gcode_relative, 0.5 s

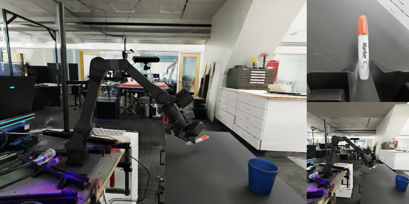R 447 112 58, 57 15 -81, 58 -77 26, 16. Camera 322 -539 333, -6 98 -16, 100 7 2

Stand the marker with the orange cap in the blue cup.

G91 G1 X6.8 Y-3.9 Z5.0 A-2.1 B-1.0 C2.0 S0.0
